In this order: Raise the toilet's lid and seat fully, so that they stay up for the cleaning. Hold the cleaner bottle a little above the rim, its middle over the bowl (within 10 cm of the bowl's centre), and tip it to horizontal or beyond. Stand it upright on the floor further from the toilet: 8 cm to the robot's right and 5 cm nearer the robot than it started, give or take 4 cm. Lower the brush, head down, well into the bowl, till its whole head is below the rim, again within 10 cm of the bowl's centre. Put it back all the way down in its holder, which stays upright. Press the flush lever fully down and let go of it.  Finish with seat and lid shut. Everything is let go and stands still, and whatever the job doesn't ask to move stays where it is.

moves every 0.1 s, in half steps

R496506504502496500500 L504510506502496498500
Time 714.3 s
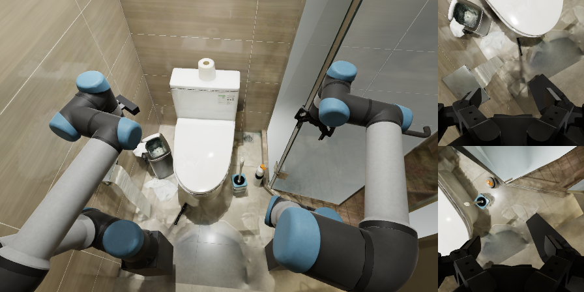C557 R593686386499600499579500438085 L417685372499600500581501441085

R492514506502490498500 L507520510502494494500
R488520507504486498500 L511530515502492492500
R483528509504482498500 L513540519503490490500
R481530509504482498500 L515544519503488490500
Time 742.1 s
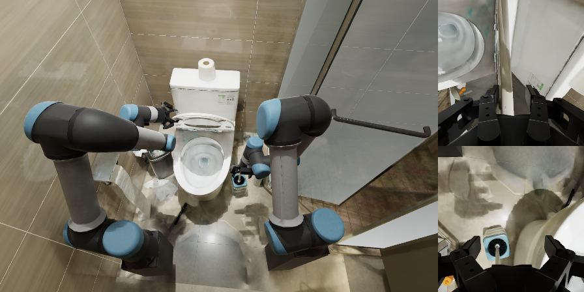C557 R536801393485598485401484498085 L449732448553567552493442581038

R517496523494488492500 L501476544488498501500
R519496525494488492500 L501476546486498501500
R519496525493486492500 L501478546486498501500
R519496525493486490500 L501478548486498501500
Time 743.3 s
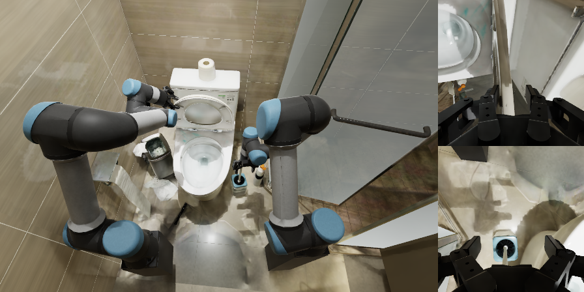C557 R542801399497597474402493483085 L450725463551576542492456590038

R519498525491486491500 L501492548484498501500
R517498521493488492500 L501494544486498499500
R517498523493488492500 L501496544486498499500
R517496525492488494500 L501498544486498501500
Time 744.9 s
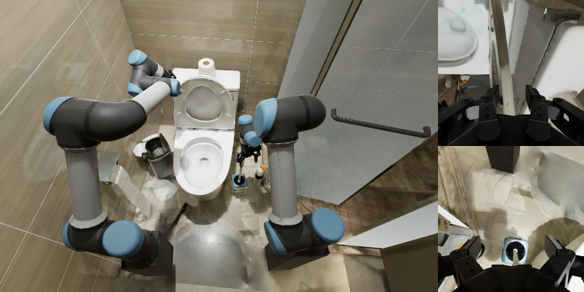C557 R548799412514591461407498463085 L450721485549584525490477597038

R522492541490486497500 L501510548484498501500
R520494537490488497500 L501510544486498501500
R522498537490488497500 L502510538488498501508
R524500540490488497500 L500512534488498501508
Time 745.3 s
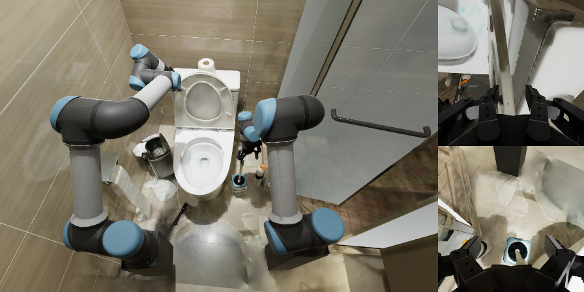C557 R550798416517589458409497458085 L450721491548585521489482598038

R528504542490488497500 L500512530490500501508
R529506544490488497500 L500514528490500501508
R531506544490488497500 L500514526490500501500
R531508544490488497500 L500514526490500501500
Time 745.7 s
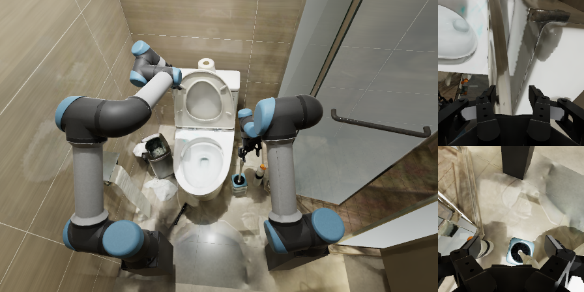C557 R553799421519587455412495453085 L451721494548586518489486598046

R531508546490488499500 L500514526490500501500
R530508542490488499500 L501514524492500502500
R530514540492490498500 L501514522492498502510
R530520536492490498500 L501514520492498500510
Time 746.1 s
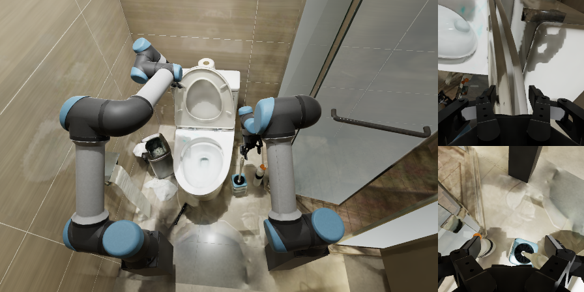C557 R556800425522585452414493449085 L451722497547587515489489599046

R530526532492490498500 L501514518492498500510
R530530532492490498500 L501514516494500500510
R530532530492490496500 L501514516494500502500
R532532530494490496500 L499514516494500502500
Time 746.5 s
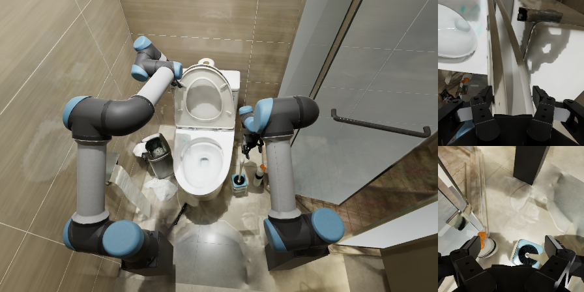C557 R559803429525583450416492446085 L451722499547587513489491599056

R532534530494490496500 L499514516494500502500
R530532528494490496500 L499514514494500502500
R528534526494492496500 L499514510
R529536522494492496500 L500514506
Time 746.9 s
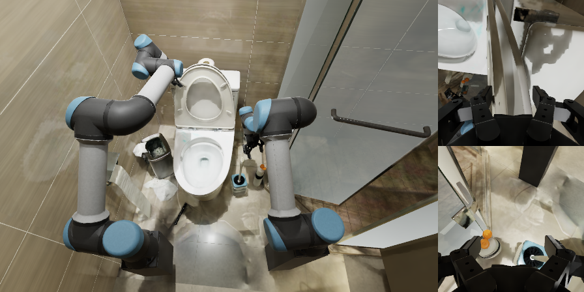C557 R562807432528581449418492443085 L451722501547588512489492599056

R527538522496492496500 L500514504
R527540520496492496500 L500514502
R527542520496492496500 L500512502
R527542518496492496500 L500510500
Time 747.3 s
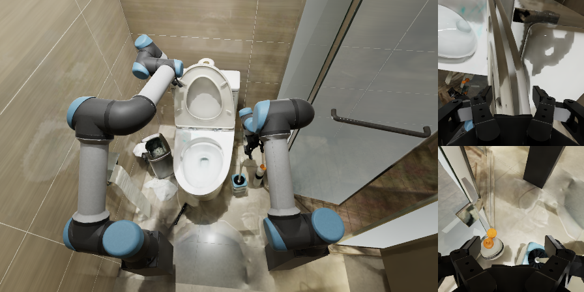C557 R565812434530580448420492441085 L451723501546588511489493599056

R529542518496490494500 L500506500
R527540518496492494500
R527542516496490494500
R527542514496492494500
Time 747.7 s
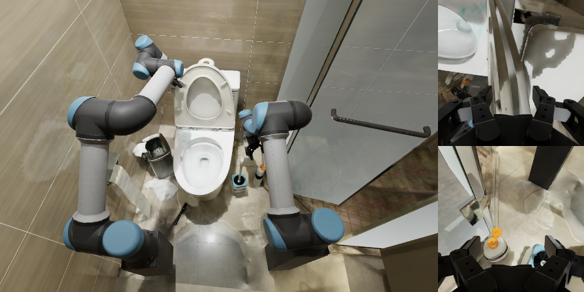C557 R567817435534578448422493438085 L451724501546588511489494599056

R527544512496490494500
R527544512496490494500
R527544512496490494500
R527544512498490494500
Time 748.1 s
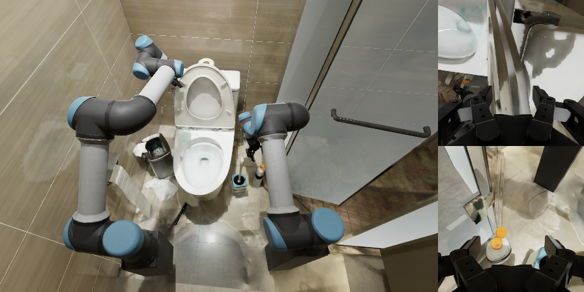C557 R570822436538577448424493435085 L451724502546588511489494599056

R527544512498490494500
R525542512498492494500
R521532509498494494500
R519530509498494494500
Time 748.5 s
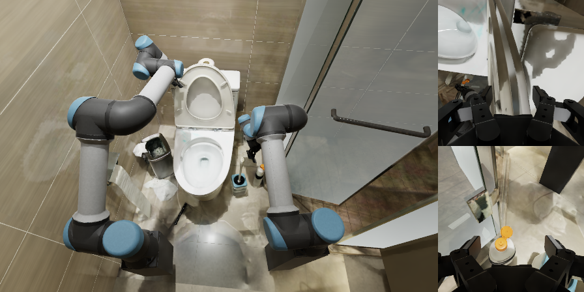C557 R572827437541575449427494432085 L451724501546588511489494599056

R518530507498494494500
R518530507500492494500
R516530507500492494500
R516528507500492494500
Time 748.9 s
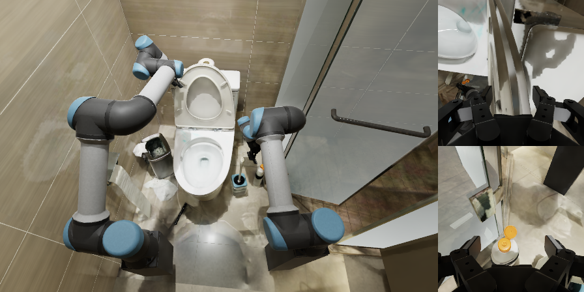C557 R574830438544574449428495431085 L451724501546588511489494599056

R514526507500494494500
R512524507500494494500
R512522507500494496500
R510520507500494496500
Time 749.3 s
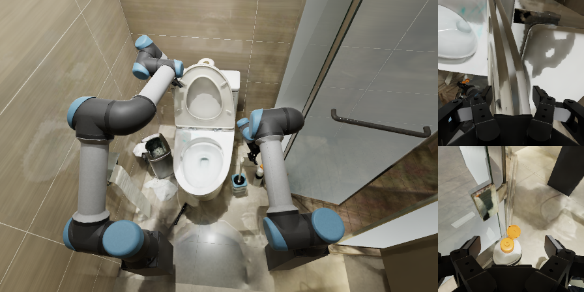C557 R575833438547573450430496429085 L451724501546588511489494599056

R510518505500494496500
R508516504
R508514504
R508512504
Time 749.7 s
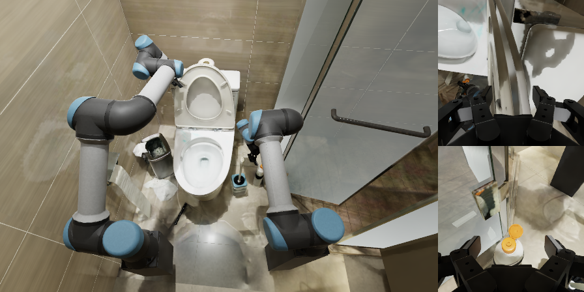C557 R576835438548572451431497428085 L451724501546588511489494599056

R508510504500496498500
R506510506
R506508506
R506508506
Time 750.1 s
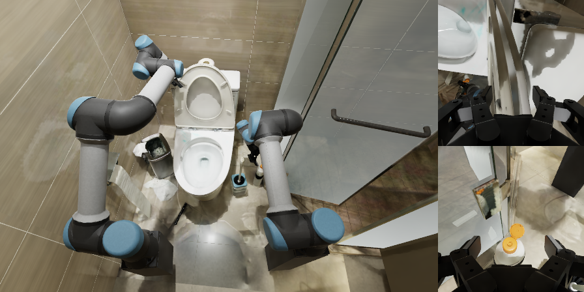C557 R577837438549572451432497427085 L451724501546588511489494599056

R506508504500498496500
R506508504
R506508504
R506508504500496496500
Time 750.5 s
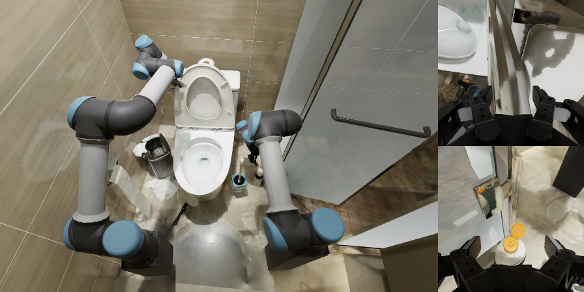C557 R577838438550571451432497427085 L451724501546588511489494599056

R506508504
R506508504
R506508504
R506508504
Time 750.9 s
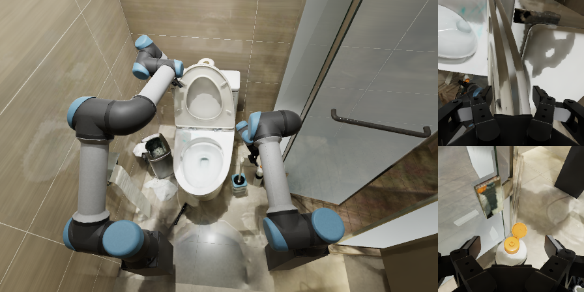C557 R577839438551571452433498426085 L451724501546588511489494599056

R504506504
R504504504
R504502504
R504500504
R504500504
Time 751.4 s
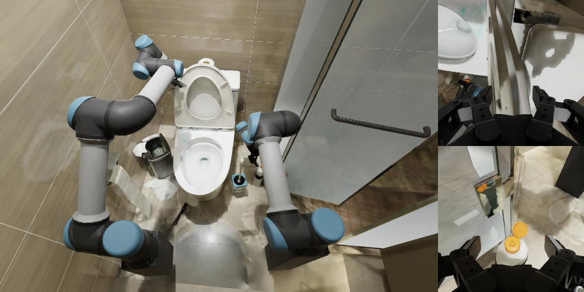C557 R578839439552571452433498426085 L451724501546588511489494599056

hold
hold
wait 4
R500512496 L496494500
R502522494500498498500 L492488500
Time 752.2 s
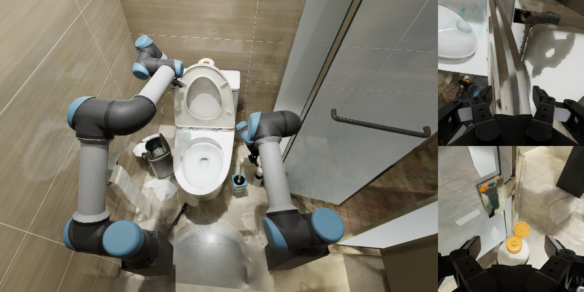C557 R578840439552571452433498425085 L451724501546588511489494599056

R504534494 L488482497
R504542494 L484476497
R504542494 L484474497
R504544494502498498500 L482470499
